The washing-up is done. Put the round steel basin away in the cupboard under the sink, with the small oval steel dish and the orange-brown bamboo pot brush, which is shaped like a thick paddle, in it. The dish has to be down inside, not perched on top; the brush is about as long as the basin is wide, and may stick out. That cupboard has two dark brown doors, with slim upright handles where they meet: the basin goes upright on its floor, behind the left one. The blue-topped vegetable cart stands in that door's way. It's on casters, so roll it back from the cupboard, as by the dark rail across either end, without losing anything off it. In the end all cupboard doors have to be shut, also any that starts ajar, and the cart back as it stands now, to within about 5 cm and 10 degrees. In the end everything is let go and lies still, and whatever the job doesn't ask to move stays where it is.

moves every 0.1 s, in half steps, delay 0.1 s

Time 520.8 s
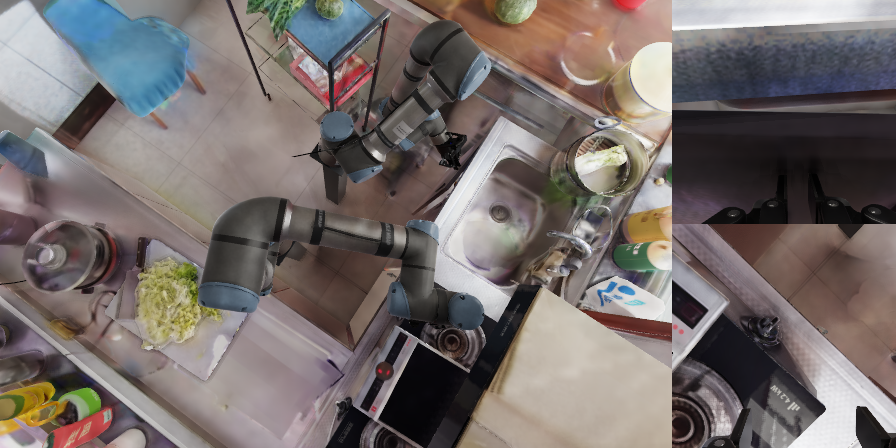C581 R569746235500600500480500598073 L637833372560565453439499421013

L519502485499492498495
L519500488500492500500
L519500488500494500500
L521500488500492500500
L517500492
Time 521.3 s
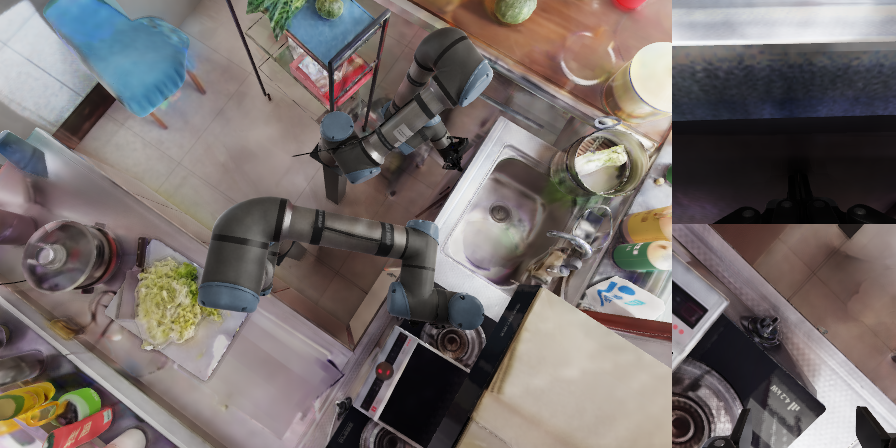C581 R569746235500600500480500598073 L640833369563564456443499418004

L512500496
L493484508
L476466518
L453430541502498503540
L435396560505498506540
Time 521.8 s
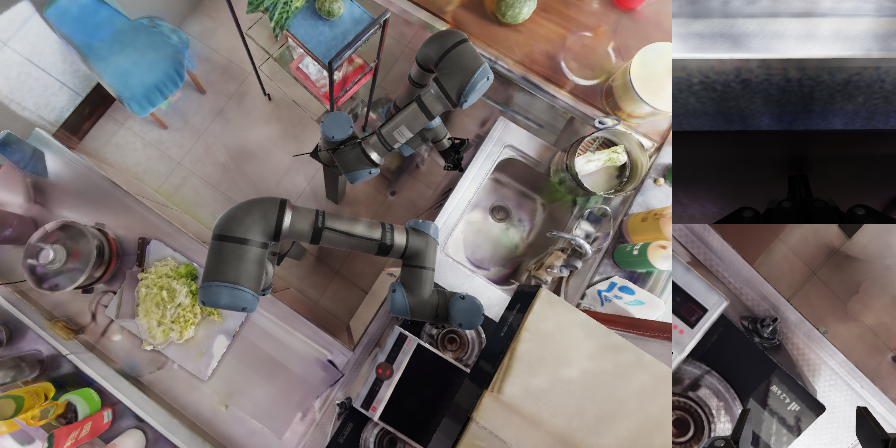C581 R569746235500600500480500598073 L640831370564564457445499417004

L424372574507496509540
L414358582509496511540
L432388565507496509530
L430386567509496511515
L429380568507496512500
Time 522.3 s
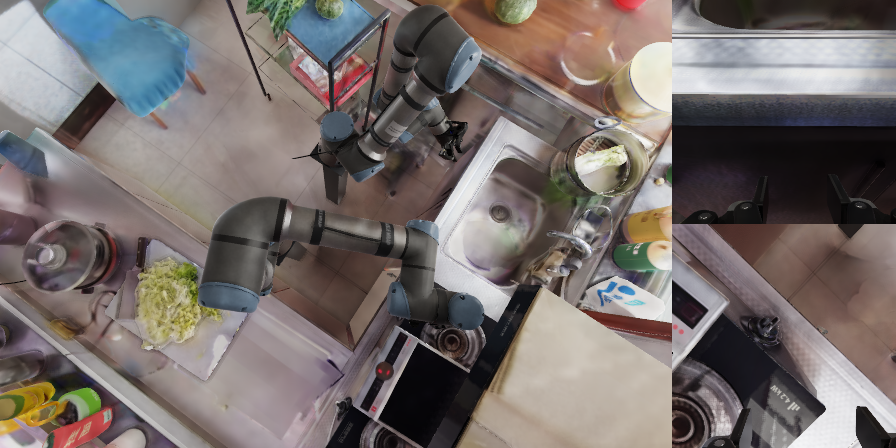C581 R569746235500600500480500598073 L630814379561568460446499416044

L423366577508494514500
L418354584509494515500
L433386564507496512500
L432384565508496514500
L429380568508494514500
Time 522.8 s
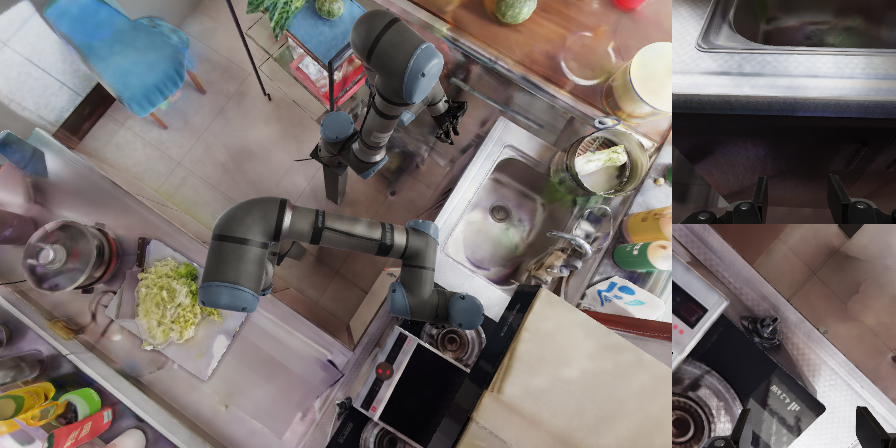C581 R569746235500600500480500598073 L620795390558574464448499414044

L423366577509494515500
L418352584509494515500
L433382564507496512500
L432378565507496512500
L430374567508494514500
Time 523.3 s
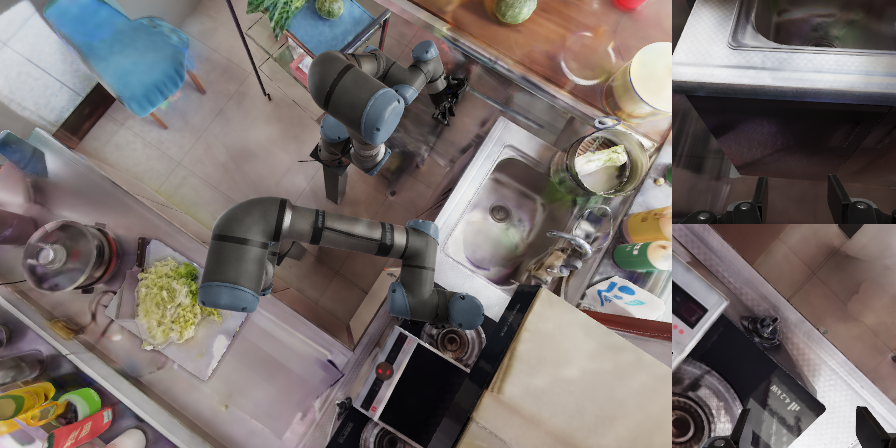C581 R569746235500600500480500598073 L609777401553579469451498413044

L425362576509494515500
L438390561509496511500
L433382564509496511500
L430376567510496513500
L424362574509494515500
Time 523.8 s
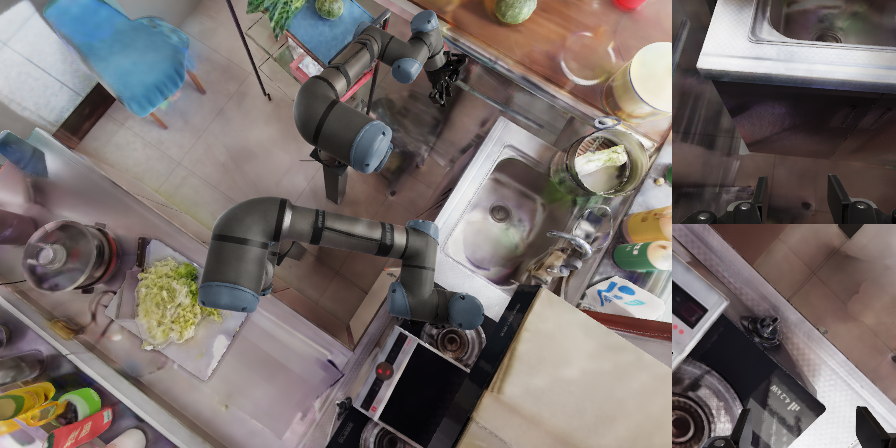C581 R569746235500600500480500598073 L599757412548584474454499411044

L438390561507496512500
L435382563507494512500
L430378567508494514500
L445402553506496511500
L458428537506498508500
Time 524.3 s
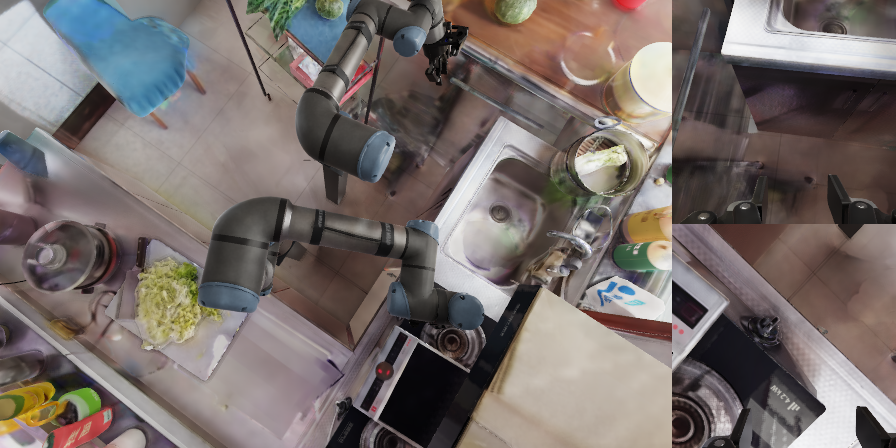C581 R569746235500600500480500598073 L590741421543587478456499410044

L474456522
L486476511
L491488505
L494492502
L497496500
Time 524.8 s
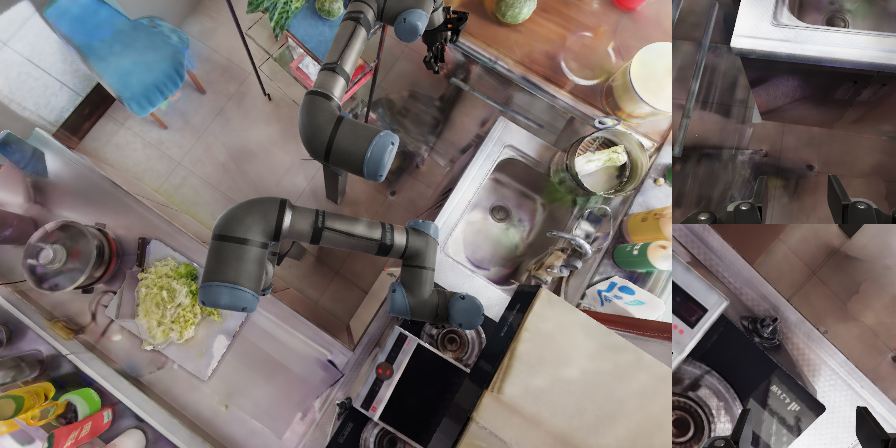C581 R569746235500600500480500598073 L586734425541589480457500410044

hold
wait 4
L493504511498494501500
L471508538497480510500
L435514576495458519500
L391520617493432531500
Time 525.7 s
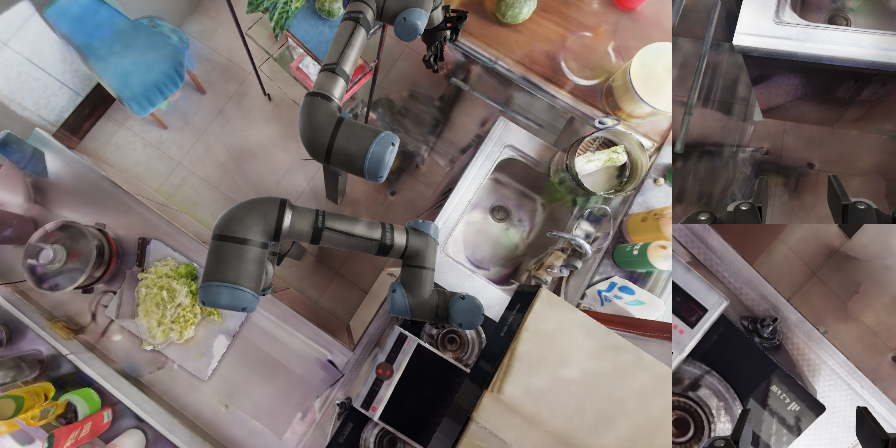C581 R569746235500600500480500598073 L585734426540590481459499409044

L342524652493408541500
L297524670492388549500
L329518635493408541500
L304516632493400543500
L284512619493394543500
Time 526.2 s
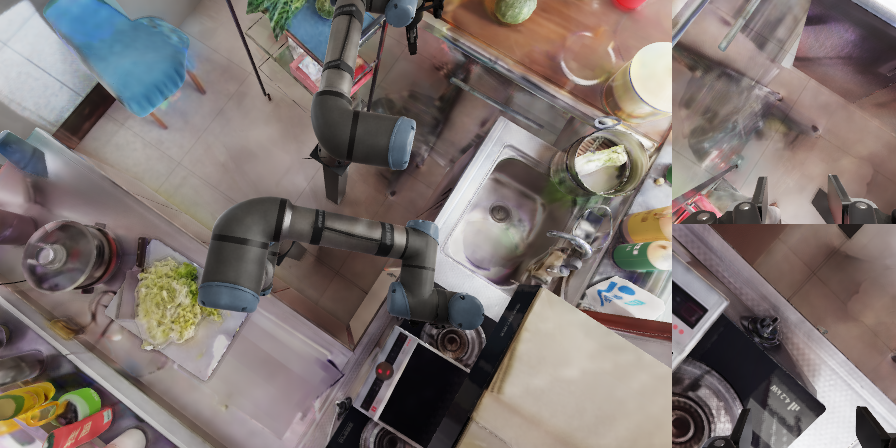C581 R569746235500600500480500598073 L563738447527596493503492400044

L260508612494386545500
L308504583496408534500
L312500567496412534500
L336498549496424528500
L365496534497438522500
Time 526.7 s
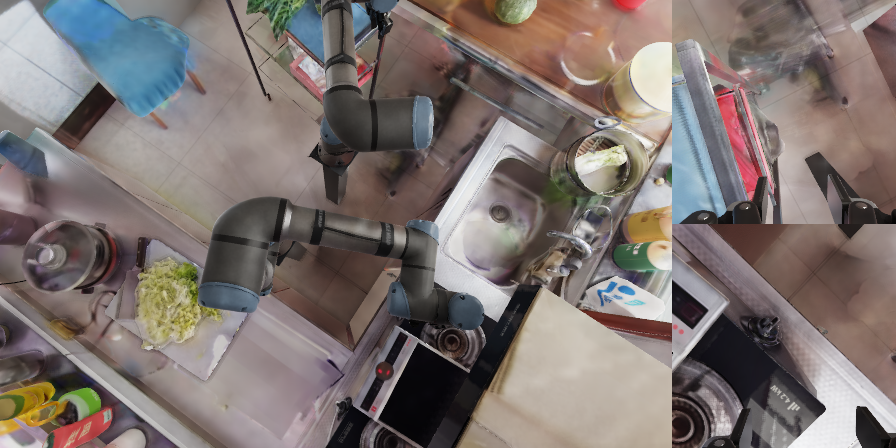C581 R569746235500600500480500598073 L532739462509600500553495415044

L403496522498458517500
L440498514500474510500
L468498507499486506500
L484498505500492503500
L492500503
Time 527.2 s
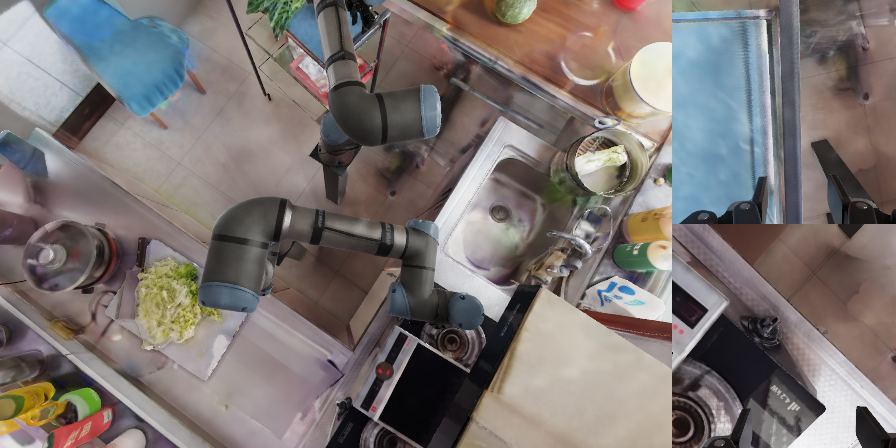C581 R569746235500600500480500598073 L519739465501600500570499429044

L496500501
hold
hold
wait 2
L502512503500502500491
L505522504500502500491
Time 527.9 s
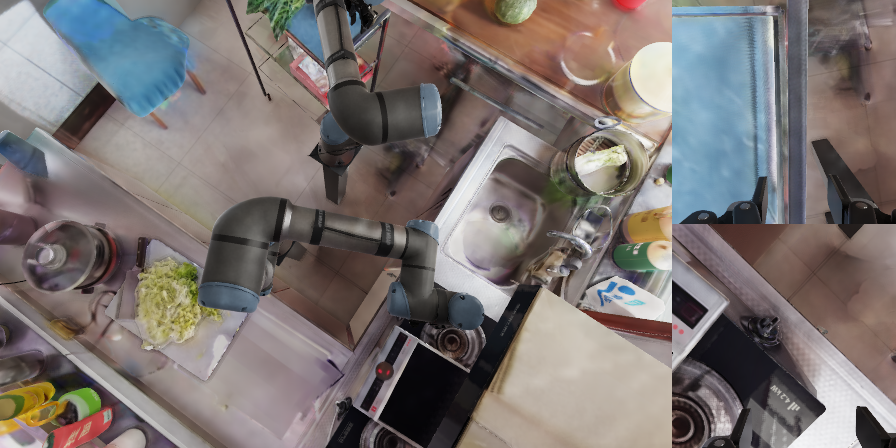C581 R569746235500600500480500598073 L518739465500600500572499430044

L508534507500502500491
L509542505
L511546507
L509542505
L508544504
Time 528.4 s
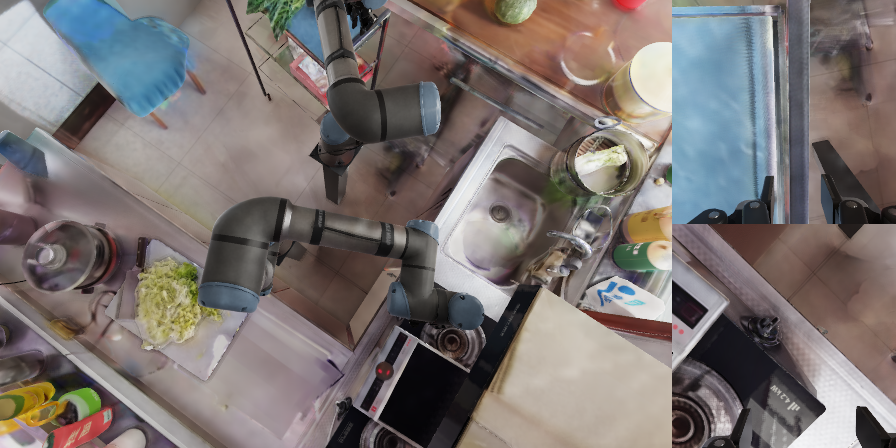C581 R569746235500600500480500598073 L518743466500600500571500430035

L507546502
L505548504
L504550502
L504550502
L504544502
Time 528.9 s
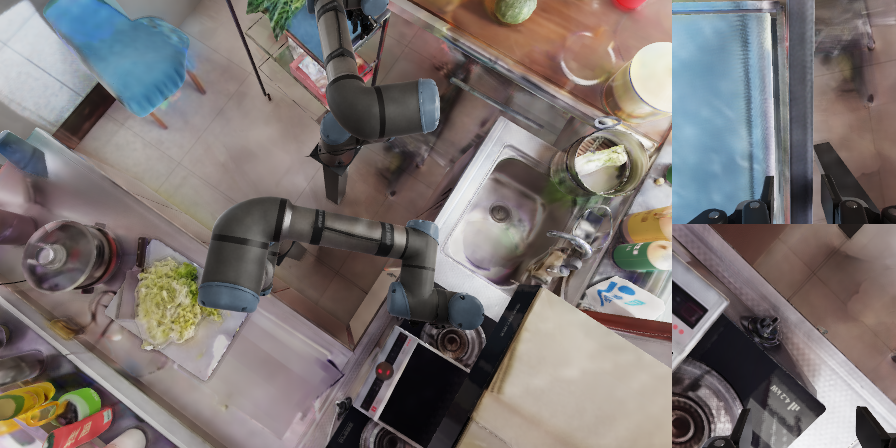C581 R569746235500600500480500598073 L519750467500600500571500430035

L504532499
L503522500
L502512499500502500484
L502506499500502500484
L502504499500502500484
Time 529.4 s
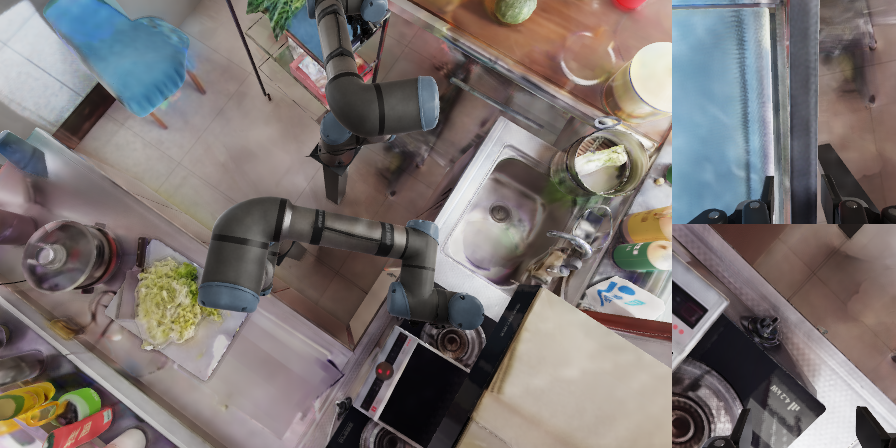C581 R569746235500600500480500598073 L519754467500600500571500430035

hold
L502502499500500500493
hold
hold
hold
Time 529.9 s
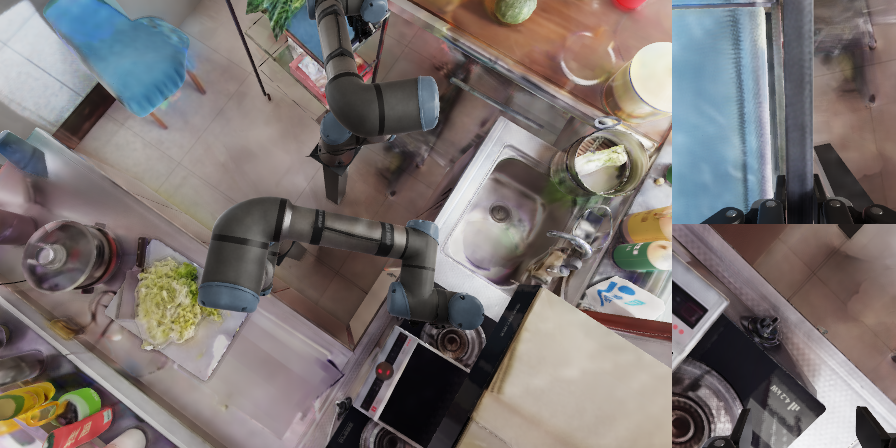C581 R569746235500600500480500598073 L520755467500600500571500429019

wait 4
L503500498
L506500495
L517500489
L525500483
L534500479
L539500475
L534500476
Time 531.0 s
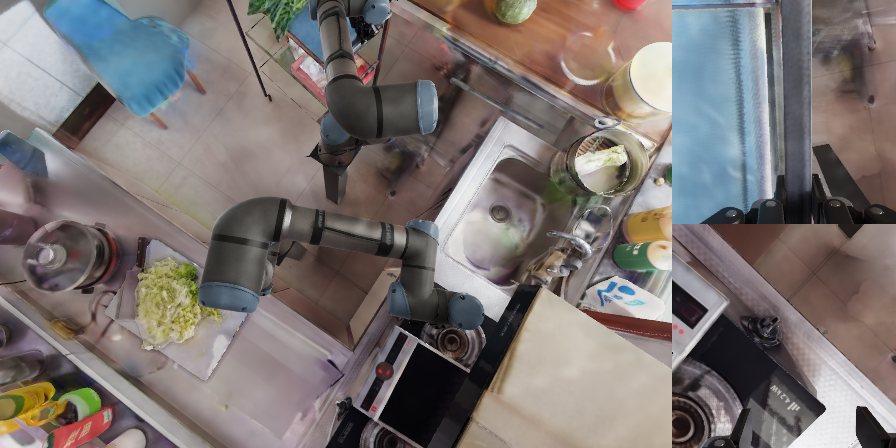C581 R569746235500600500480500598073 L522754466500600500571500430019

L536500475
L536500475
L540502474
L542502473
L544502471
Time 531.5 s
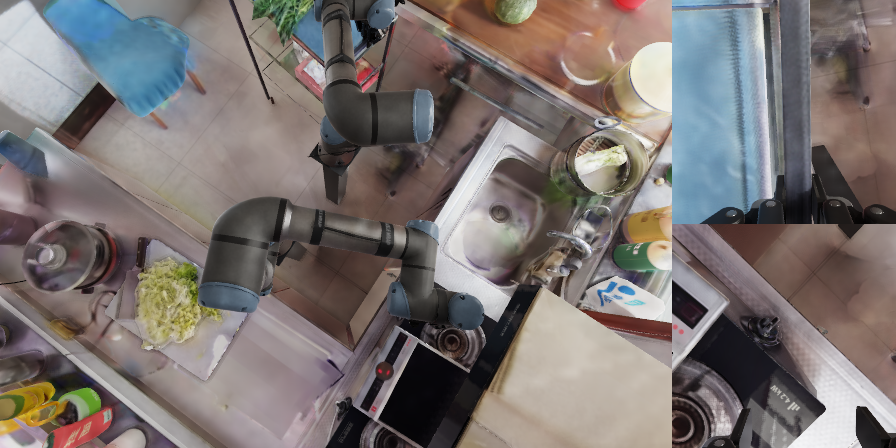C581 R569746235500600500480500598073 L528754462500600500571500430019

L544502471
L544500471
L542500473
L541500471
L541500471
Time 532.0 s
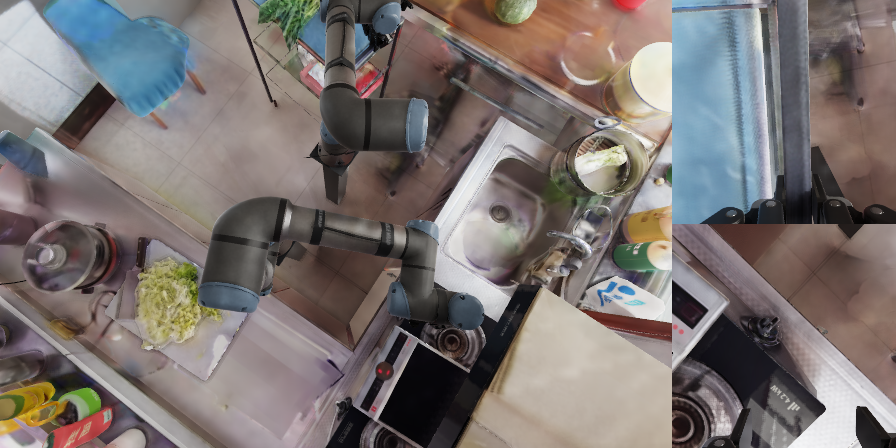C581 R569746235500600500480500598073 L534754458500600500571500430019

L541500471
L544502471
L544502471
L544502471
L544502471
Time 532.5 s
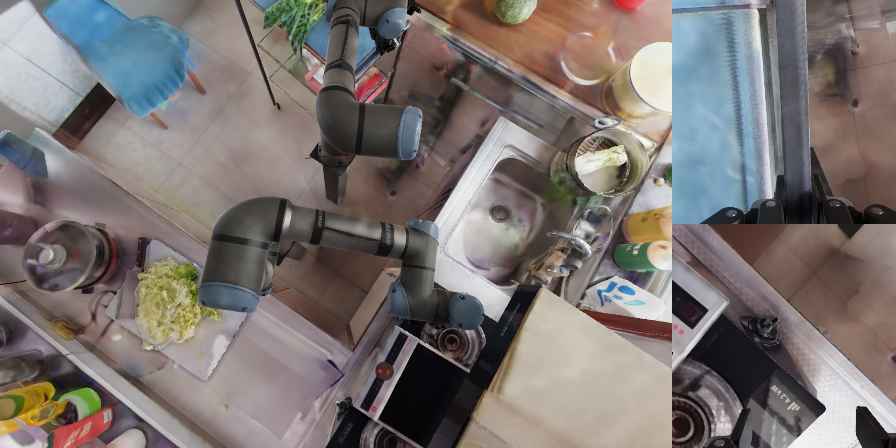C581 R569746235500600500480500598073 L541754454500600500571500430019

L542500473
L542500473
L541500471
L541500471
L542500473
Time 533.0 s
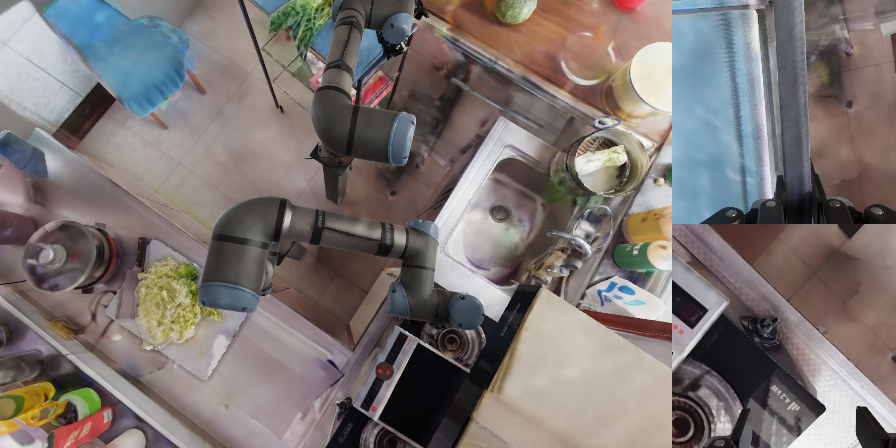C581 R569746235500600500480500598073 L547754450500600500571500430019

L544500471
L544500471
L544500471
L542500473
L542500475
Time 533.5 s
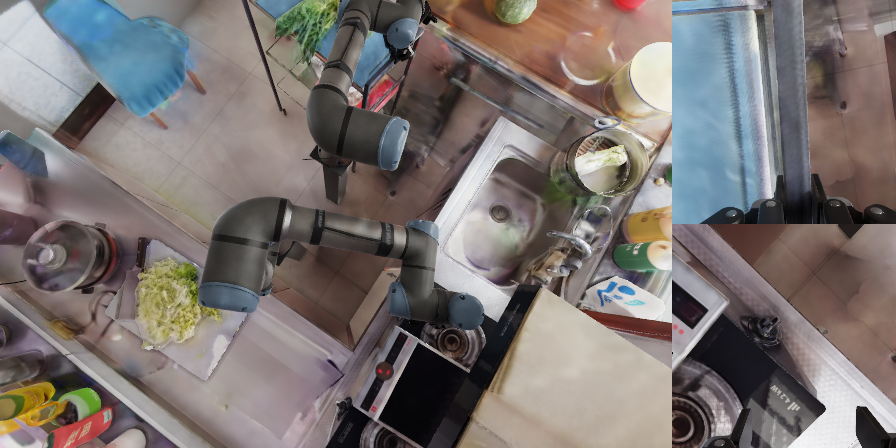C581 R569746235500600500480500598073 L552754446500600500571500430019

L542500475
L543500474
L543500474
L545500473
L543500474
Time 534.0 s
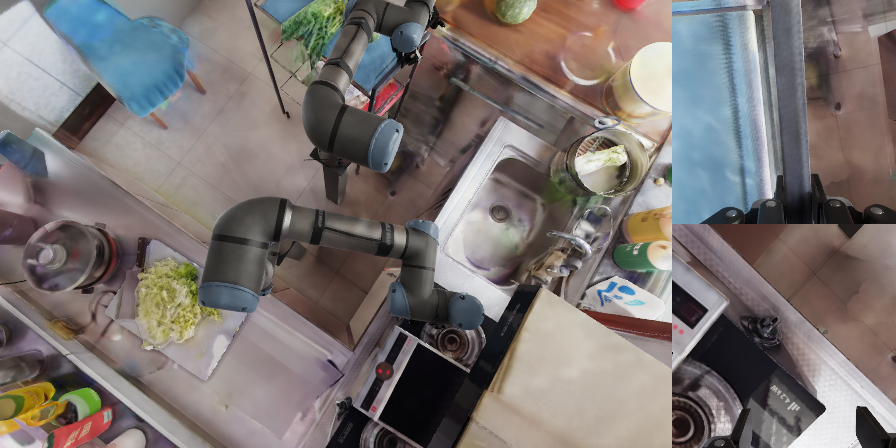C581 R569746235500600500480500598073 L559755442500600500571500430019

L543500474
L542500473
L542498473
L542498473
L543498474
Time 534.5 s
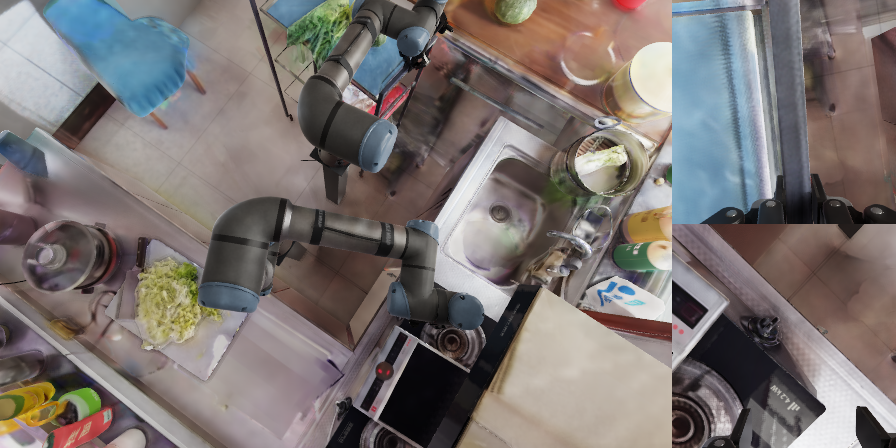C581 R569746235500600500480500598073 L565755438500600500571500430019

L543500474
L543500474
L543500474
L543500474
L543500474
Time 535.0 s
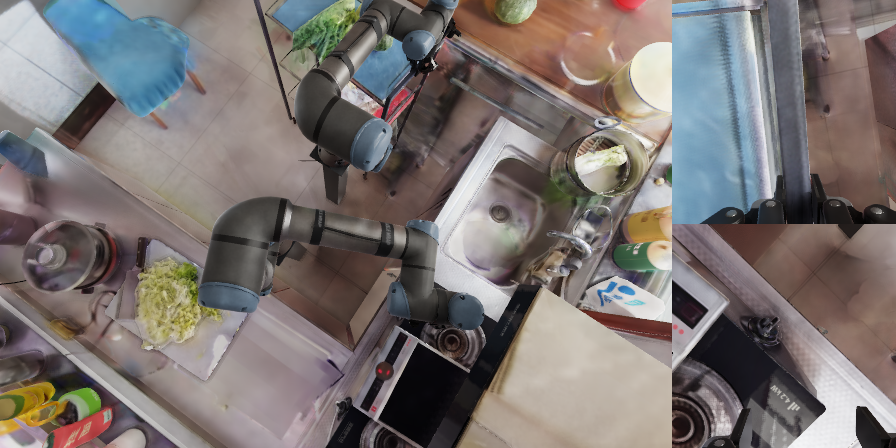C581 R569746235500600500480500598073 L571755434500600500571500430019

L543500474
L543498474
L543498474
L543498474
L545500473
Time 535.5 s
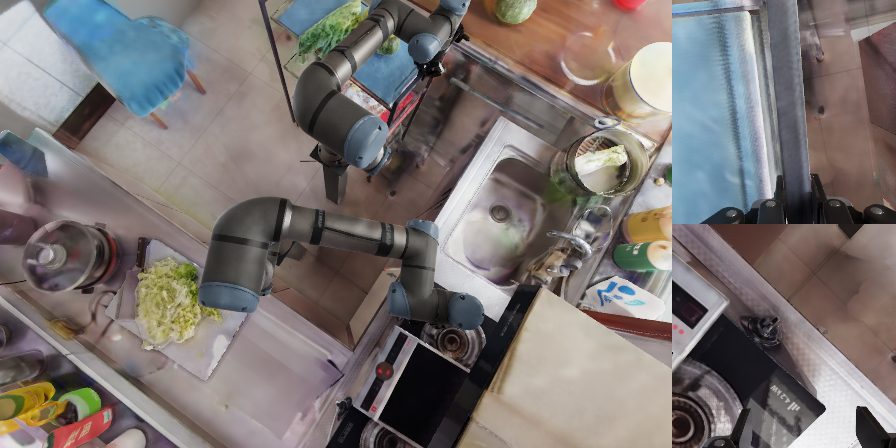C581 R569746235500600500480500598073 L578755430500600500571500430019

L545500473
L545500473
L542500473
L543500474
L543500474
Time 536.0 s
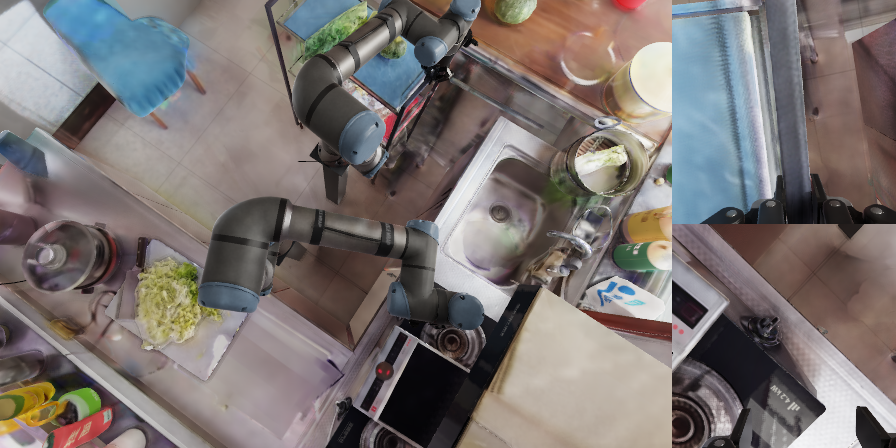C581 R569746235500600500480500598073 L583755426500600500571500430019

L543500474
L543498474
L545498473
L545498473
L545500473
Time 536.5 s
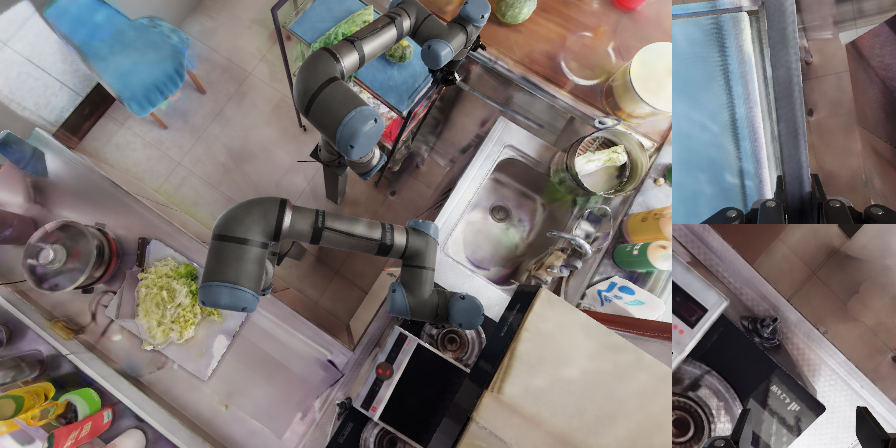C581 R569746235500600500480500598073 L590755422500600500571500430019

L542500473
L542500473
L542500473
L543500474
L543500474
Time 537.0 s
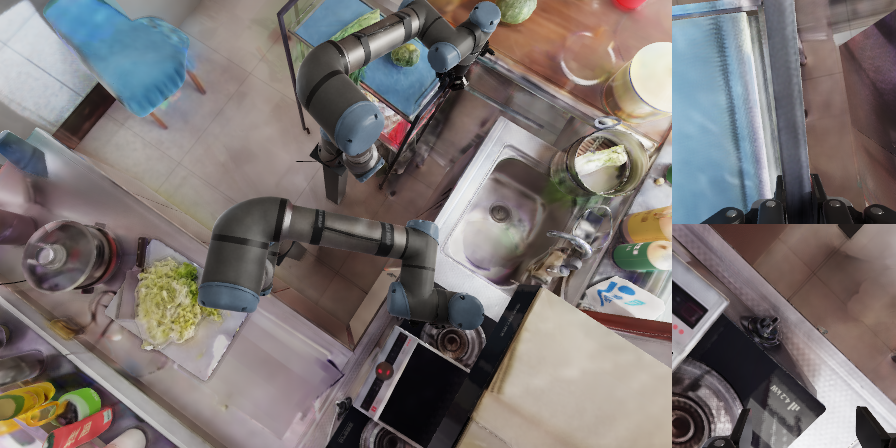C581 R569746235500600500480500598073 L596755418500600500571500430019

L545500473
L545500473
L545500473
L543498474
L543498474
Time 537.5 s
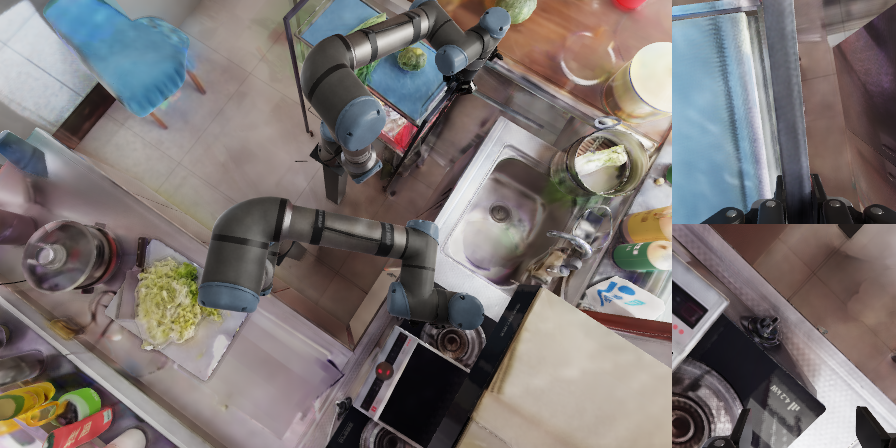C581 R569746235500600500480500598073 L602755414500600500571500430019

L543498474
L543500474
L545500473
L545500473
L545500473
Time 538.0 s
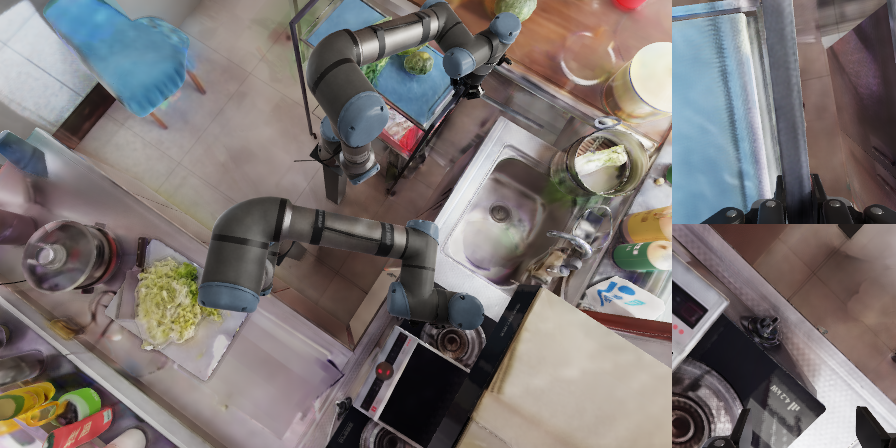C581 R569746235500600500480500598073 L609755410500600500571500430019

L544500471
L542500473
L532500480
L523500487
L514500492500500500516
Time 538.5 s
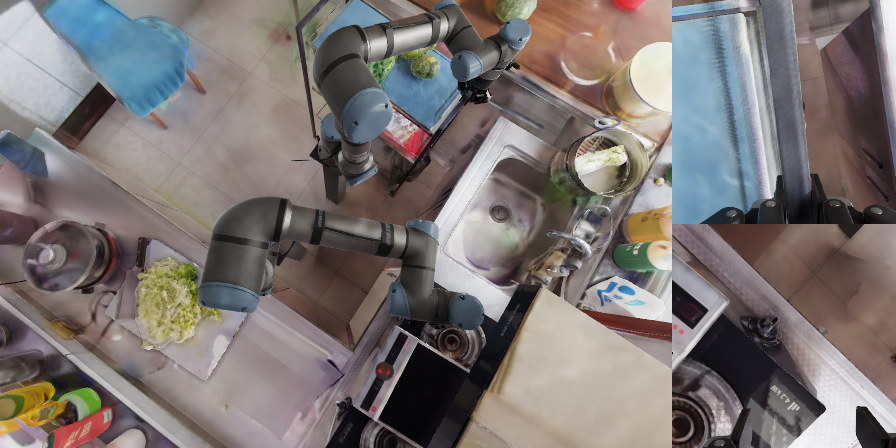C581 R569746235500600500480500598073 L614755406500600500571500430019

L508500497500500500516
L504500499500500500516
L502500499500502500516
L498500501500500500507
hold
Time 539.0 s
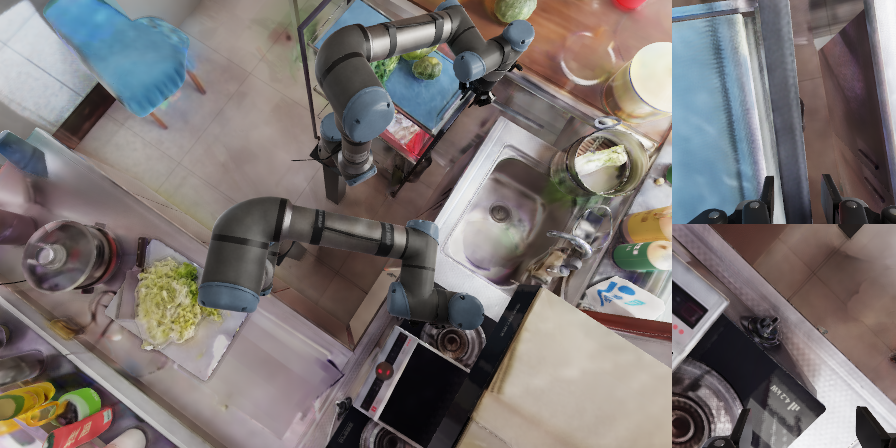C581 R569746235500600500480500598073 L615755405500600500571500429035

hold
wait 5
L502484499
L502470499
L502440499
L502414499
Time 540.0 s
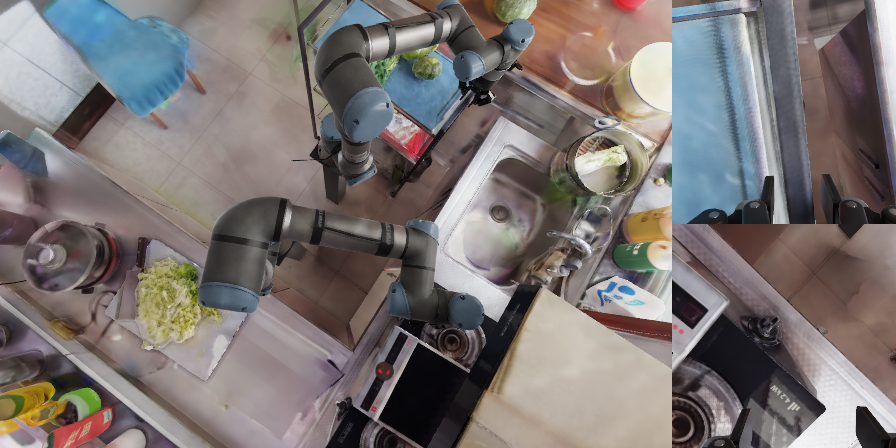C581 R569746235500600500480500598073 L615753406500600500571500430035

L502396499
L502384499
L502408499
L502436499
L502462499
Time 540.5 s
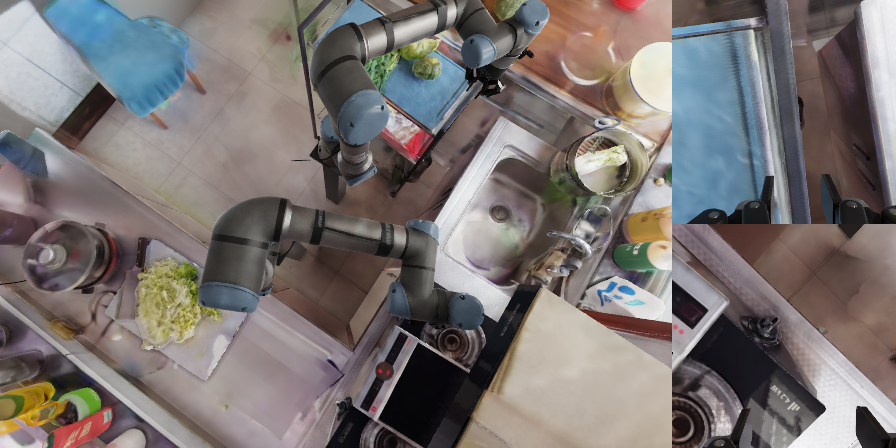C581 R569746235500600500480500598073 L615738406500600500571500430035

L502480499
L502492499
hold
L500504500
L500506500
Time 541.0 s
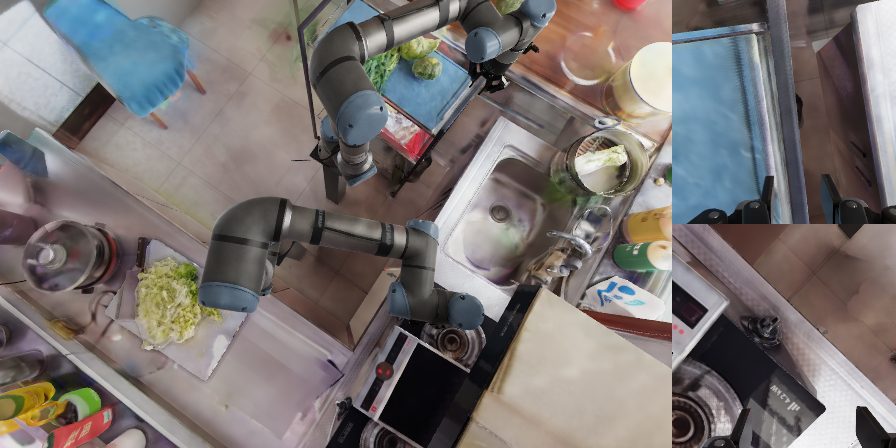C581 R569746235500600500480500598073 L615735406500600500571500430035

L500506500
L500506500
L500506500
L500504500
hold
hold
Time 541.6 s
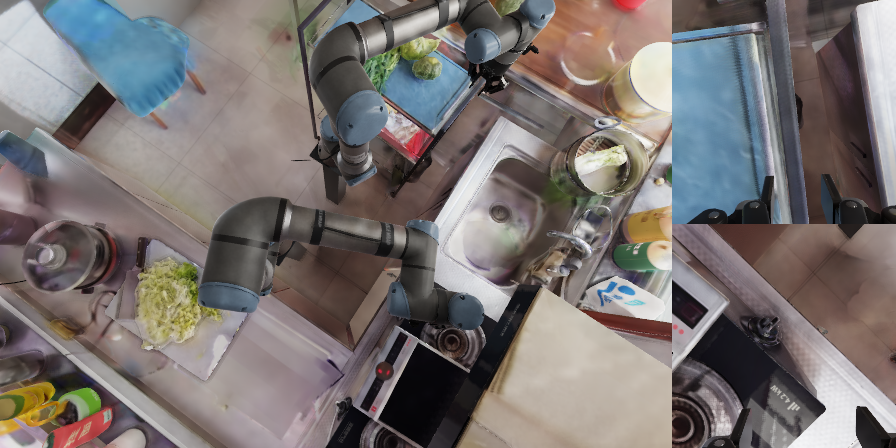C581 R569746235500600500480500598073 L615736406500600500571500430035

hold
hold
hold
hold
hold
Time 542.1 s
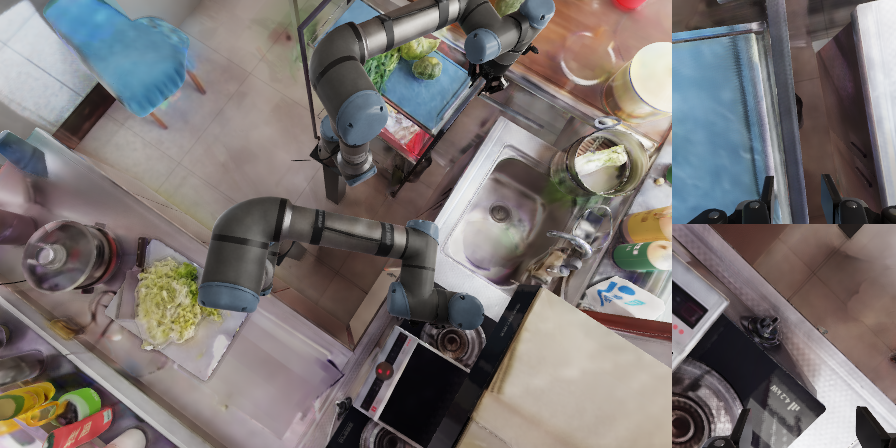C581 R569746235500600500480500598073 L615736406500600500571500430035

hold
hold
hold
hold
hold
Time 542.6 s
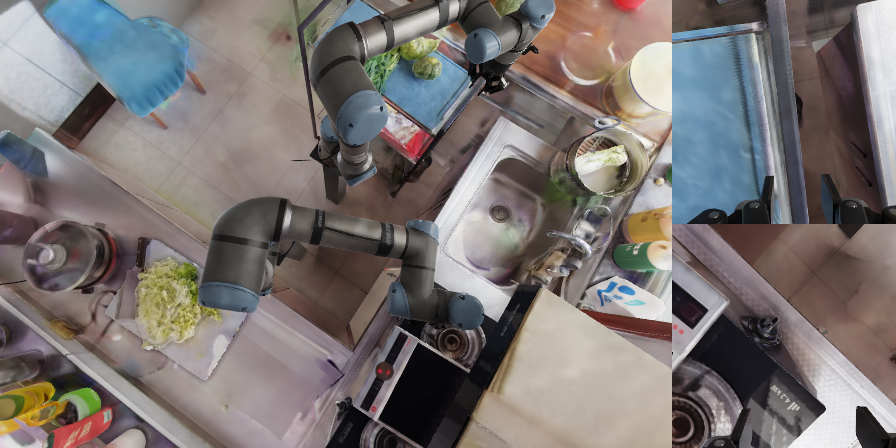C581 R569746235500600500480500598073 L615736406500600500571500430035

hold
hold
hold
hold
hold
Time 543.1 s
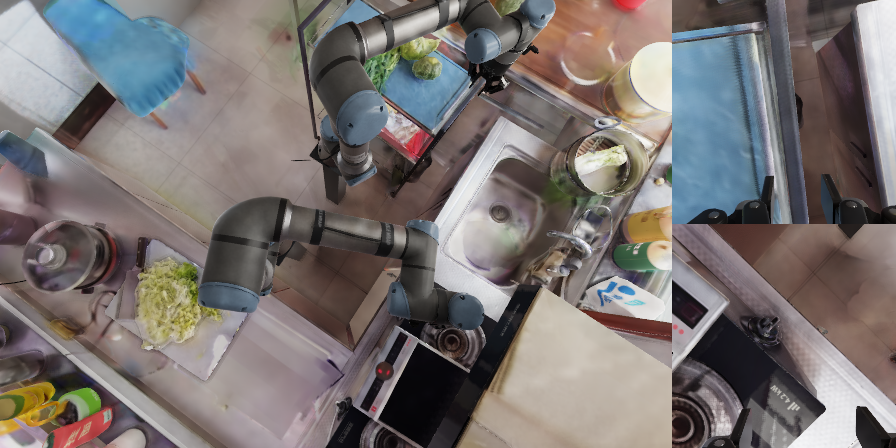C581 R569746235500600500480500598073 L615736406500600500571500430035

done
